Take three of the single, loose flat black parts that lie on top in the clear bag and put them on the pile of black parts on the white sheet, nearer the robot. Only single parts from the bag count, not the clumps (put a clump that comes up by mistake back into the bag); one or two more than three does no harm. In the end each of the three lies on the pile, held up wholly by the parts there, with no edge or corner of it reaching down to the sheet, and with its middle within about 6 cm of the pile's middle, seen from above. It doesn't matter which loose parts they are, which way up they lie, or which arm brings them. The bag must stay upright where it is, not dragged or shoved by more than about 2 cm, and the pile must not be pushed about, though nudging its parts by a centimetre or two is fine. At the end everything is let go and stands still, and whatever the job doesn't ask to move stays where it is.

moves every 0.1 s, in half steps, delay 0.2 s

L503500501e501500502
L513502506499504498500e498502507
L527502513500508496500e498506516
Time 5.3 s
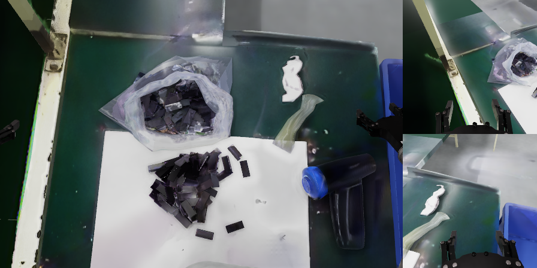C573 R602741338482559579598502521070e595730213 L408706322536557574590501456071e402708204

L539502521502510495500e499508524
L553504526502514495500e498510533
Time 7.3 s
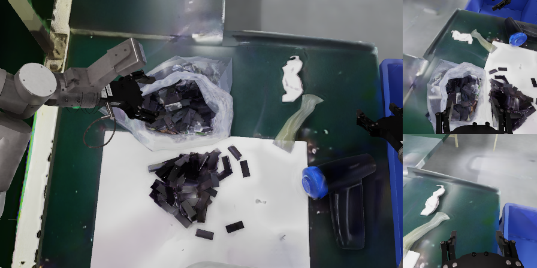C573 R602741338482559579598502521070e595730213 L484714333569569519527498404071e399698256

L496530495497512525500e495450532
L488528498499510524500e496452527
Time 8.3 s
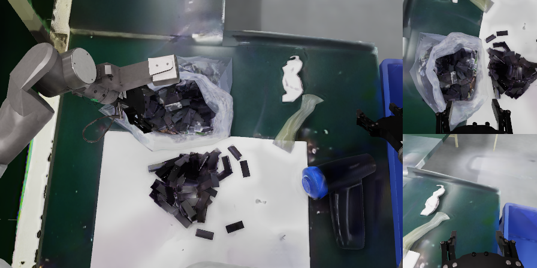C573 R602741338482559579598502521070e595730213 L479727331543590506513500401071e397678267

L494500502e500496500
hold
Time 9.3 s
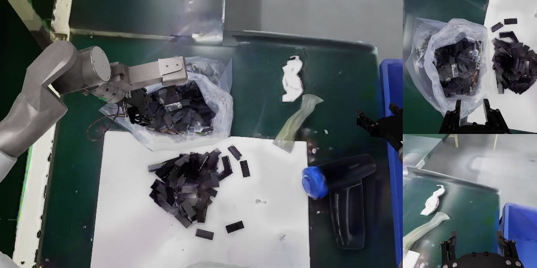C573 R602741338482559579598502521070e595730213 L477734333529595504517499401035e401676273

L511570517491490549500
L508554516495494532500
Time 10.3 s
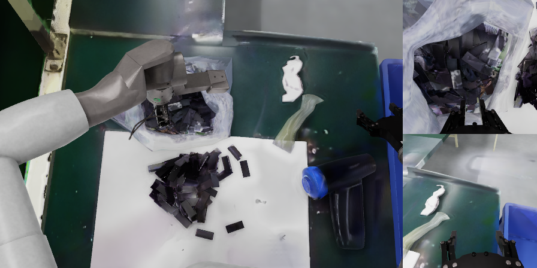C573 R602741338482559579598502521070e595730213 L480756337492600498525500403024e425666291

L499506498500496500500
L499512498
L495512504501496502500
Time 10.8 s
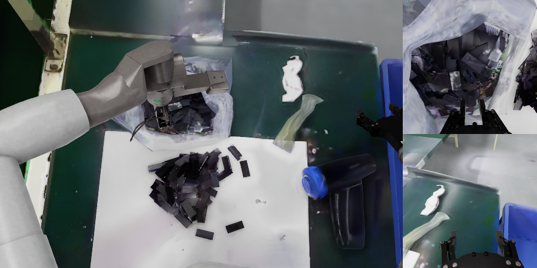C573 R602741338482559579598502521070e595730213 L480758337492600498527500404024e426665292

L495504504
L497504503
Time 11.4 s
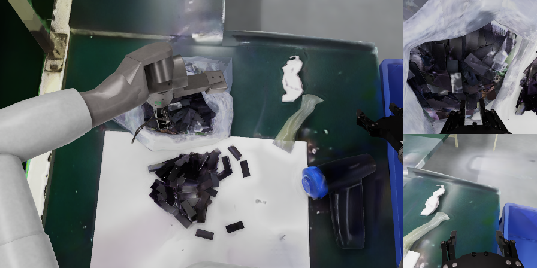C573 R602741338482559579598502521070e595730213 L480760337492600498530500405024e427664292

L501508497e510482504
L495506504
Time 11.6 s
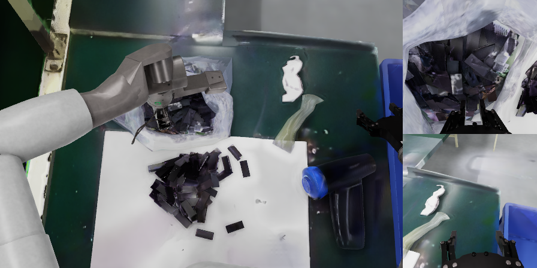C573 R602741338482559579598502521070e595730213 L480762336492600497531500405024e427664292

L497506503
L499506503
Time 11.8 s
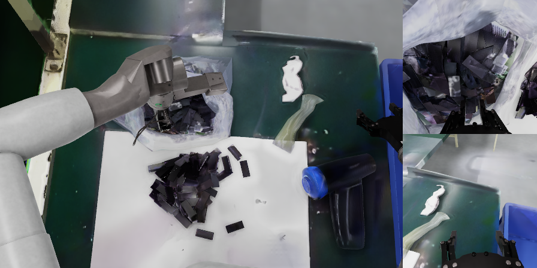C573 R602741338482559579598502521070e595730213 L480762336492600497531500405024e428663293

L500508500e510486503
L500506500e512480504
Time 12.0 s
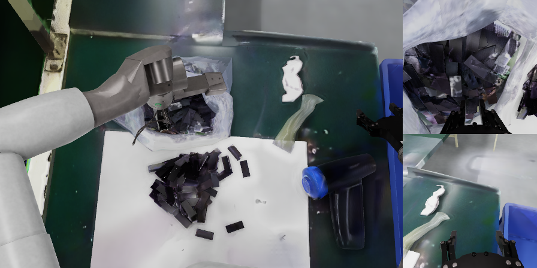C573 R602741338482559579598502521070e595730213 L480763337492600498531500405024e429662293

L497500503
L497500503501500502486
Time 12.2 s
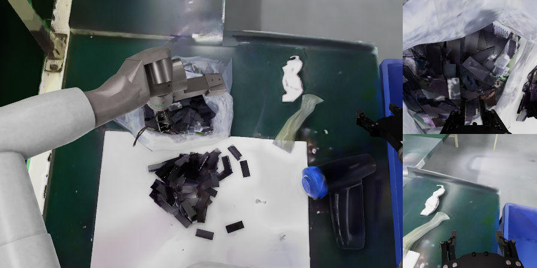C573 R602741338482559579598502521070e595730213 L480764336492600497532500405024e429662293

L498500501500498500486
L500500500500500500491
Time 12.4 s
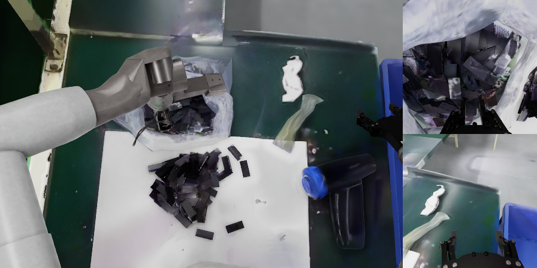C573 R602741338482559579598502521070e595730213 L480764336492600497531500405021e430660293

L501500502500500500494
L500500500500500500494
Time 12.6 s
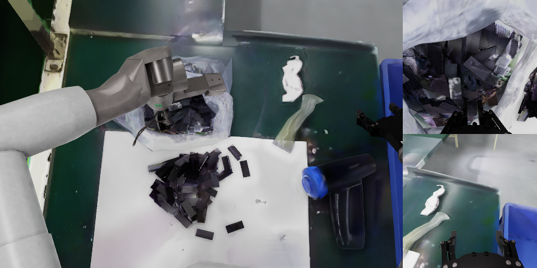C573 R602741338482559579598502521070e595730213 L480764337492600497532500405016e430660293

L500500500500500500494
hold
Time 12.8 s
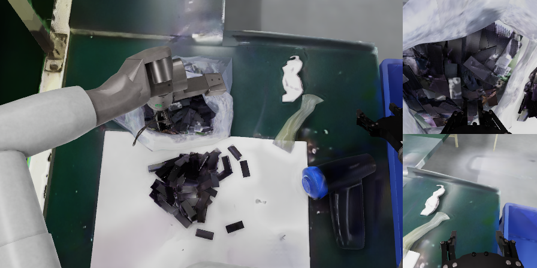C573 R602741338482559579598502521070e595730213 L480764337492600497532500405016e430660293

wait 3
L501488502
L501476502
L501474504
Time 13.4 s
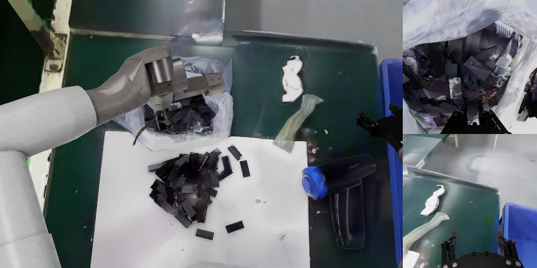C573 R602741338482559579598502521070e595730213 L480764336492600497532500405016e430660293

L501474502e508464499
L501472502e511456500
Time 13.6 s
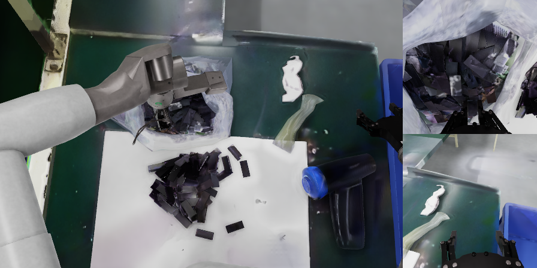C573 R602741338482559579598502521070e595730213 L480762337492600497532500405016e430659293

L498468507
L501468504
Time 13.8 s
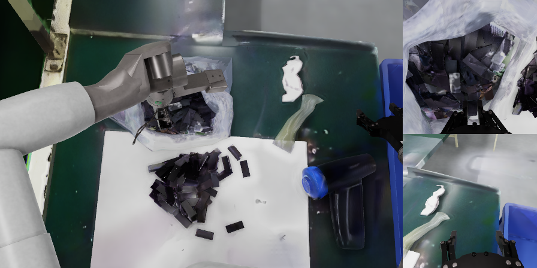C573 R602741338482559579598502521070e595730213 L480759336492600496532499405016e431656293

L504470500
L503480501e514462497
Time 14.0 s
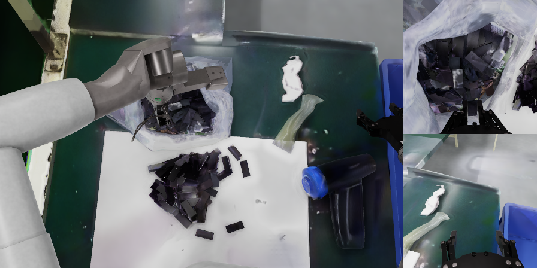C573 R602741338482559579598502521070e595730213 L480757337492600497532500405016e431653293

L500492500e514470499
L493496505
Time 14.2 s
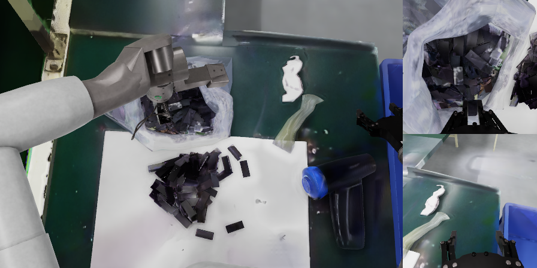C573 R602741338482559579598502521070e595730213 L481753337492600497532499405016e432650293

hold
hold
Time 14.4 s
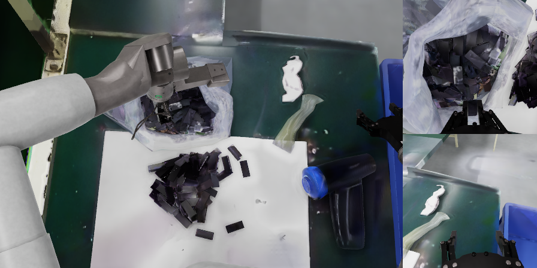C573 R602741338482559579598502521070e595730213 L481753337492600497532500405016e433647293

hold
L511500485500516500490
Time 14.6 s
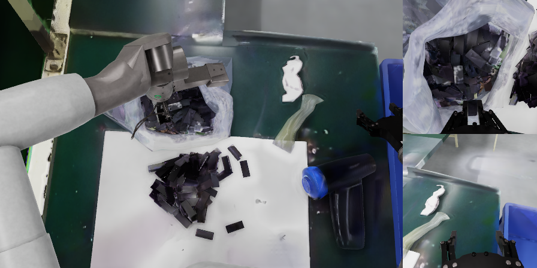C573 R602741338482559579598502521070e595730213 L480753337492600497532500405016e433647293

L520500468500532500490
L528498457500544500504
L527496455500546500500
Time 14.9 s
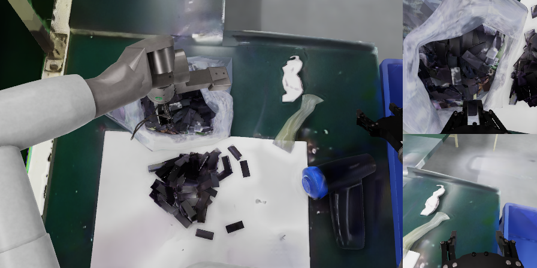C573 R602741338482559579598502521070e595730213 L482753335492600498524500403016e433646292

L528498452500548500490
L527498453501548502490
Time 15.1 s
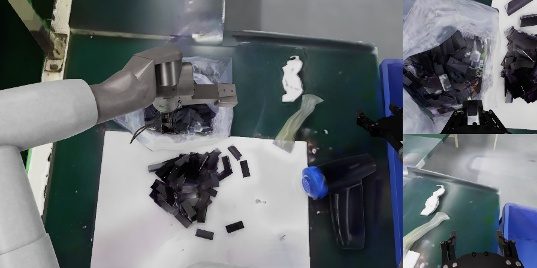C573 R602741338482559579598502521070e595730213 L485753331492600500508500400016e434643292

L528498450499546503504
L528498452498546501500
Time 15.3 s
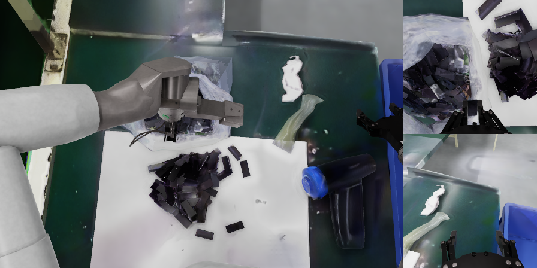C573 R602741338482559579598502521070e595730213 L488752326492600501491501400016e435640291

L526500457500548500490e502496499
L522500459500548500490e498502501
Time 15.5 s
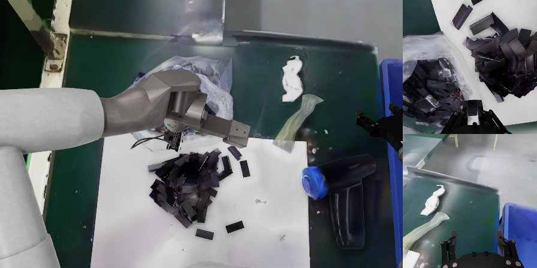C573 R602741338482559579598502521070e595730213 L491752321492600502474500403016e437638291

L525506460497544499504
L521510466498542501500
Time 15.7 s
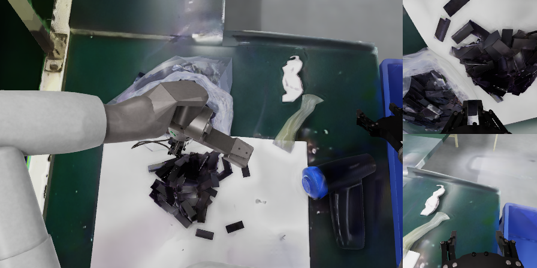C573 R602741338482559579598502521070e595730213 L493752318492600505457501410016e437637291

L515520473501532502490
L513530473501524502490e504528511
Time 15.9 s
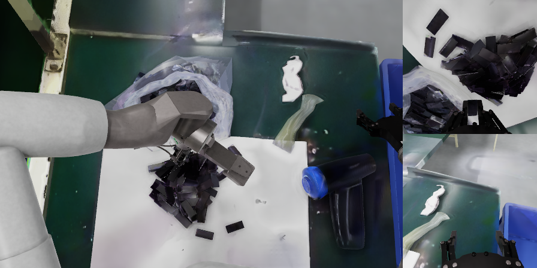C573 R602741338482559579598502521070e595730213 L496753314494600505443500418016e438637291

L511532478498518501504e496536512
L509530479496512500500
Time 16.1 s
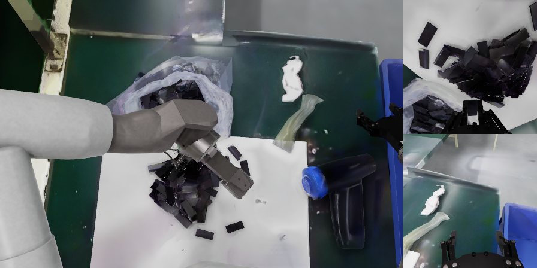C573 R602741338482559579598502521070e595730213 L498755312493600507434501425016e440638291

L504522490499510498490
L503520497500508500490
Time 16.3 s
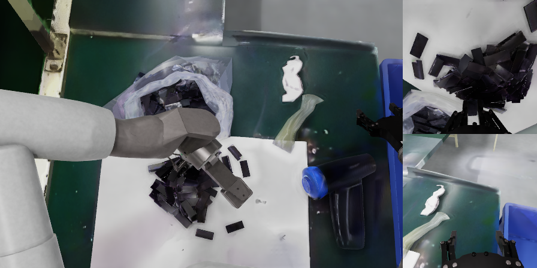C573 R602741338482559579598502521070e595730213 L499758310493600506430500429016e440641293

L500516496498506501504
L501512497e491524504
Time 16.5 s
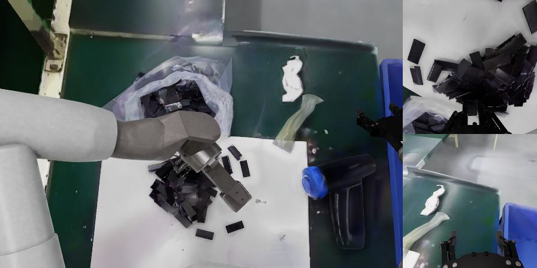C573 R602741338482559579598502521070e595730213 L499760309494600507427500431016e440642293

L500506500500502500514e486520503
L501504497499500498513
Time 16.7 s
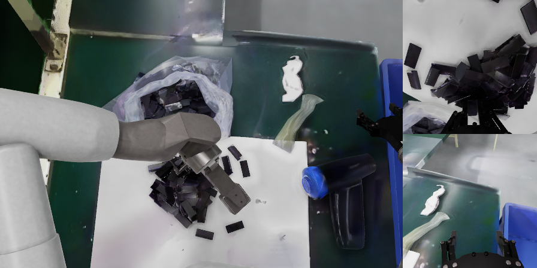C573 R602741338482559579598502521070e595730213 L499761309494600506426500433016e440643293

L500502500500500500509
hold
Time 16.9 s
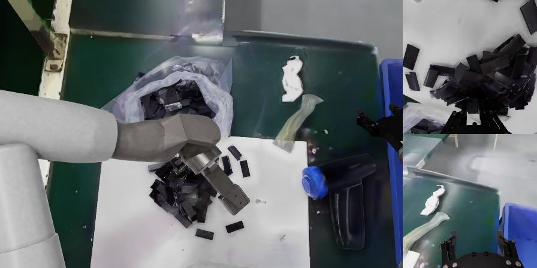C573 R602741338482559579598502521070e595730213 L499762308494600506426500433023e439645294

hold
hold
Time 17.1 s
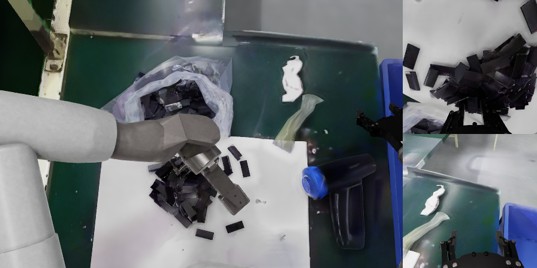C573 R602741338482559579598502521070e595730213 L499762309494600506426500433028e439645294

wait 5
L499480503
L500460504500502500500
L495444530502510499523
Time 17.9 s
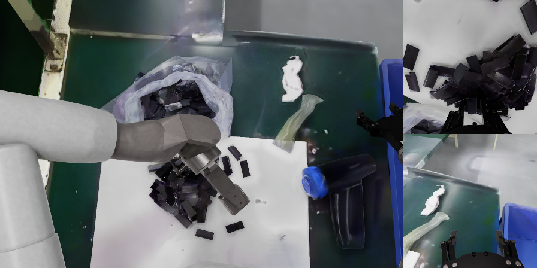C573 R602741338482559579598502521070e595730213 L499761308494600506426499433028e439645294

L488438552502516499523
L476458587504522500514e472490490
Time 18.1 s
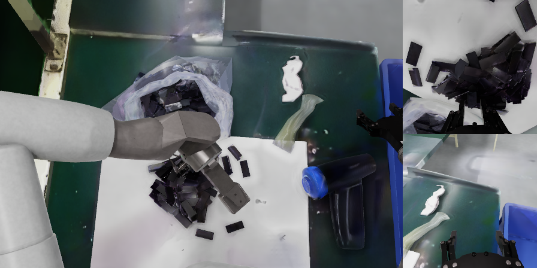C573 R602741338482559579598502521070e595730213 L499757309494600506424499435032e438642293

L468480605504526500500e475512497
L466494604502524499500
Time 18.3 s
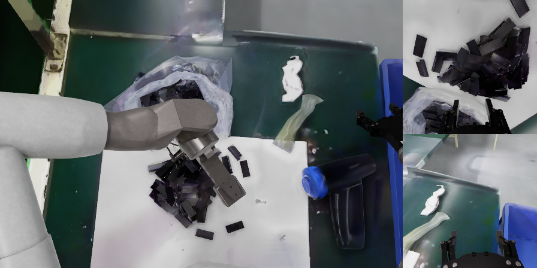C573 R602741338482559579598502521070e595730213 L498752315494600507419499441049e436639291

L465496602503524501500
L467500586503522501500
